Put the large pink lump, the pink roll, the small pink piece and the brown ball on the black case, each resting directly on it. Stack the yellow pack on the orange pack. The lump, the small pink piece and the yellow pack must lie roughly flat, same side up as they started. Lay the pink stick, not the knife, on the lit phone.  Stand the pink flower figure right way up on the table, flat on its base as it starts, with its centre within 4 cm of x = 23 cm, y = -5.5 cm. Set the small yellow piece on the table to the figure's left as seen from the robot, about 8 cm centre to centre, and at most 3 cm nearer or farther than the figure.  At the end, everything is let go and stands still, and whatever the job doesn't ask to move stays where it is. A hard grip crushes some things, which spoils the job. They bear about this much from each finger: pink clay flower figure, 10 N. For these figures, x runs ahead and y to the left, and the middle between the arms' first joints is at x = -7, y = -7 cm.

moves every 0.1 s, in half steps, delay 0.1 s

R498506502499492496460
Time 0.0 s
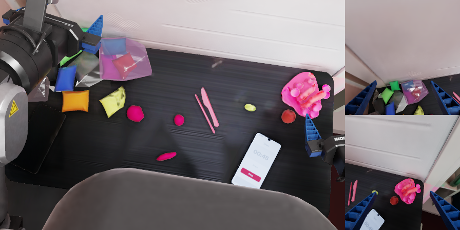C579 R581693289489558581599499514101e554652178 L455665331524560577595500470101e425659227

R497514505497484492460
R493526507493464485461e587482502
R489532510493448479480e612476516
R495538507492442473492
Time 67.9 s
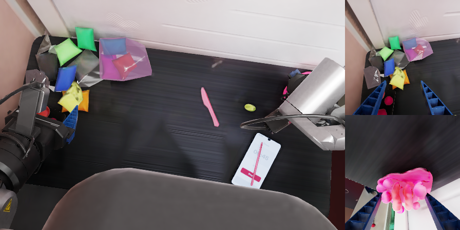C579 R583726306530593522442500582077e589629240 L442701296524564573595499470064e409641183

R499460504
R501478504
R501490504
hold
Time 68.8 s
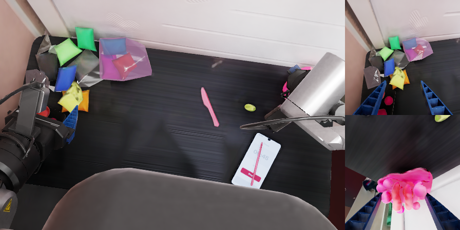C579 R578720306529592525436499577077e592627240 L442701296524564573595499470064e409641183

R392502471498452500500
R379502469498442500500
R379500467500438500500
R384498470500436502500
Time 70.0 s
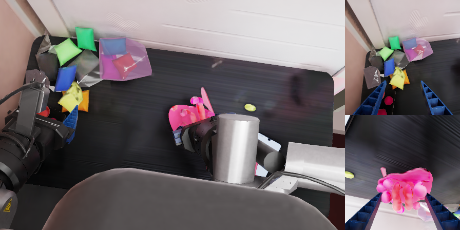C579 R509720288485593534408500460077e580630248 L442701296524564573595499470064e409641183

R443526487500476500500
R471542495500488502500e476526492
R495544497e485526484
R497536496
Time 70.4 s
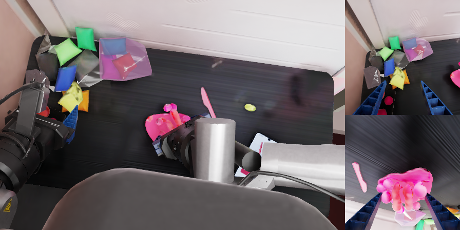C579 R501727286480593532414499450077e574634249 L442701296524564573595499470064e409641183

R500526500
R500522498
R500516498
R500512498
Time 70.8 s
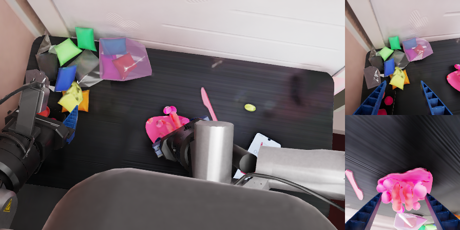C579 R501731286480593532414499450077e573636248 L442701296524564573595499470064e409641183

R500506500
hold
hold
hold
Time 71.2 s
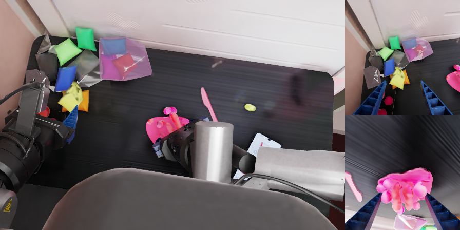C579 R501732286480593532414499450077e573636248 L442701296524564573595499470064e409641183

R498500498500500500524
R500500498500500500524
R500476500500500500515
R500450500
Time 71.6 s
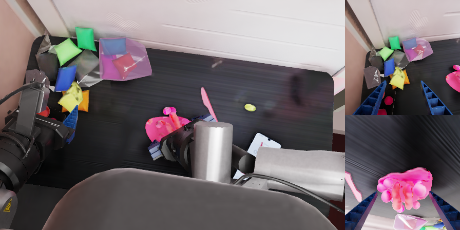C579 R501729285481593532414499450100e574635248 L442701296524564573595499470064e409641183

R505430505496512503500
R511424508493524505500
R524448512489532510500
R537474516487538510500
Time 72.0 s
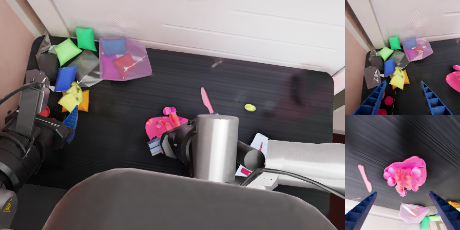C579 R503718286481594530407493463100e578632249 L442701296524564573595499470064e409641183

R554496518484550511500
R555502517480560513500
R557508517478562514500
R555508517478562514500
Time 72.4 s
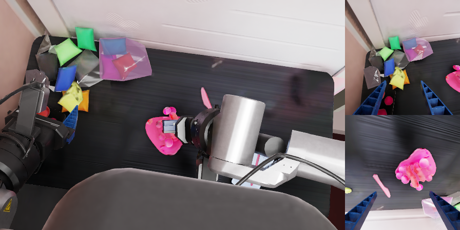C579 R514718289483596523402482503100e583631245 L442701296524564573595499470064e409641183

R554506518480562513500e518512471
R554506518480562513500e515512469
R551508514478564516500
R553508516478562516500
